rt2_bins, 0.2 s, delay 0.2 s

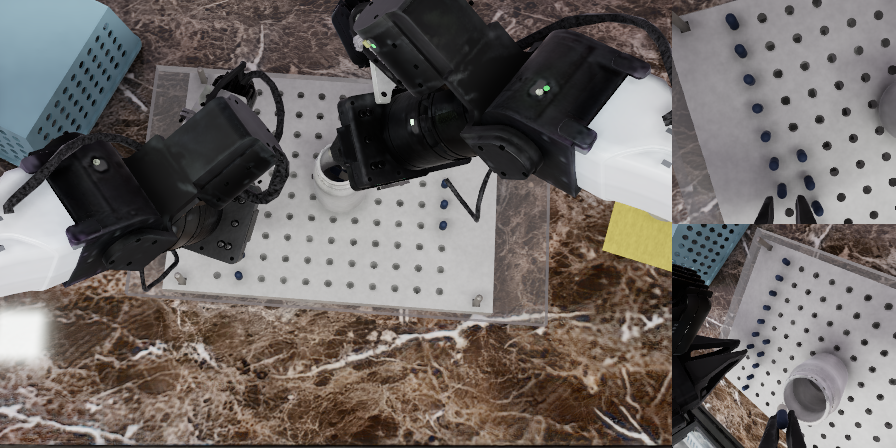R 269 -4 147, 14 54 -83, 34 -81 -47, 5. L 249 107 70, 34 -15 -93, -33 -94 3, 14. Camera 0 -4 875, 27 1 -96, 0 -100 -1

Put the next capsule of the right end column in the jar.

0 128 128 125 127 129 128 253 128 129 122 132 130 128 219
